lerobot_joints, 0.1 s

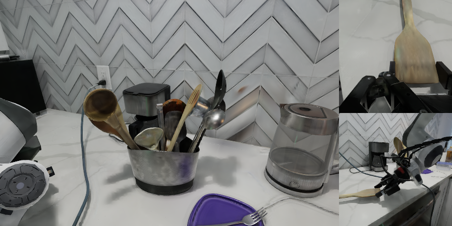R joints 7 -18 0 -163 88 127 40, 369 207 34, 19 83 -52, 97 -23 -1, 60. Camera 224 -418 436, 78 50 -38, 54 -84 -2
{"j1.pos": 7.0, "j2.pos": -17.9, "j3.pos": 0.3, "j4.pos": -163.2, "j5.pos": 87.8, "j6.pos": 127.3, "j7.pos": 39.8, "grip.pos": 69}

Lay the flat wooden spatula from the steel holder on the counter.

{"j1.pos": 7.7, "j2.pos": -13.5, "j3.pos": 0.6, "j4.pos": -160.5, "j5.pos": 90.3, "j6.pos": 128.1, "j7.pos": 37.0, "grip.pos": 23}
